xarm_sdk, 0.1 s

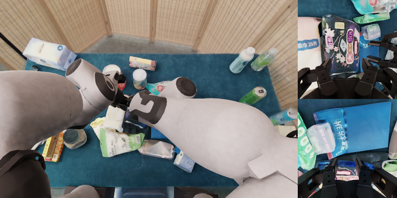R 396 -20 70, 3 26 -97, -99 12 1, 36. L 405 90 102, -7 -48 -88, -10 -87 48, 62. Camera 147 2 851, 38 1 -93, 6 -100 2
right.set_servo_cartesian([395.9, -19.6, 69.8, 179.6, 15.0, -97.1])
right.set_gripper_position(358)
left.set_servo_cartesian([404.6, 90.0, 101.9, 151.3, 0.6, -7.0])
left.set_gripper_position(617)

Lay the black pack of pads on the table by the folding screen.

right.set_servo_cartesian([395.7, -19.0, 61.2, 179.9, 16.6, -97.0])
right.set_gripper_position(362)
left.set_servo_cartesian([408.6, 96.1, 83.0, 152.0, 1.7, -7.4])
left.set_gripper_position(616)
